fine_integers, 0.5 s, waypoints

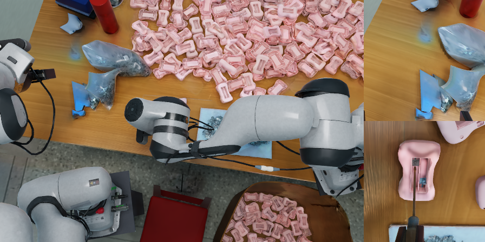R 170 125 97, -2 -35 -94, 98 -20 5, 13. L 345 531 388, 48 1 -88, 0 -100 -2, 90. Camera -94 159 1179, 28 -5 -96, -16 -99 0
16967,12527,9725,22262,17944,-3493,1325,34470,53109,38832,-30315,95,-7693,8960

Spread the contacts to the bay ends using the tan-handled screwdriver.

16769,12825,9980,22381,17915,-3576,4,34470,53110,38836,-30314,97,-7693,8960
